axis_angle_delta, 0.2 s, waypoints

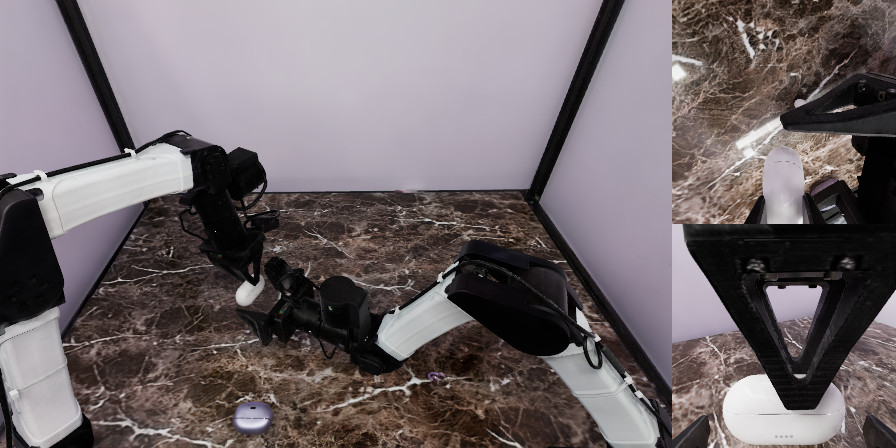R 267 160 111, 47 88 -3, 88 -47 0, 91. L 281 175 142, -9 -21 -97, -45 -86 23, 22. Camera -179 13 651, 77 0 -64, 0 -100 -1

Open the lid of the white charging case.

right position: -0.4 -1.4 0.0; rotation: -0.51 -0.78 0.36 1.2; gripper: 9.2
left position: -0.1 -0.2 -0.1; rotation: -0.71 0.69 -0.16 0.7; gripper: 1.7
